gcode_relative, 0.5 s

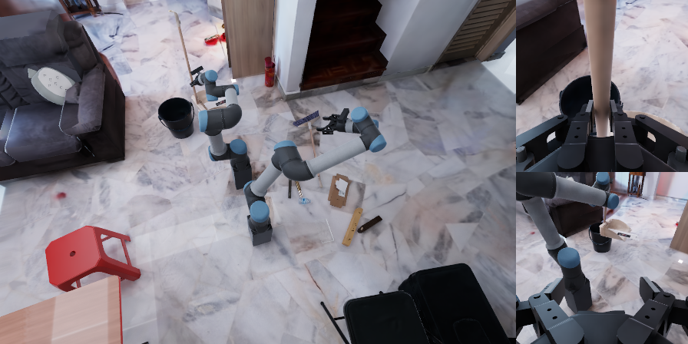R 450 32 840, -60 67 -43, 74 67 0, 85. L -191 791 668, -46 64 -62, 84 54 -6, 17. Camera -175 -786 1945, 15 48 -86, 96 -29 0

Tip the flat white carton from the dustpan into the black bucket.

T1 G91 G1 X0.0 Y0.0 Z0.0 A0.0 B0.0 C0.0 S84.6
T2 G91 G1 X-151.4 Y30.9 Z9.1 A-0.5 B3.3 C6.1 S0.0
